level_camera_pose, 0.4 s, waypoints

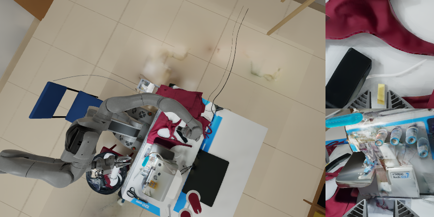R -284 1023 -364, 86 50 -5, -19 24 -95, 33. L 205 1176 -129, 0 100 -1, 41 1 91, 20. Camera 1206, 0 100 7, 100 0 0
R429756159586550495481524405033 L551794218500600499541501591020

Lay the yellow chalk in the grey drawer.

R429756159586550495481524405034 L551796218500600500541500591021
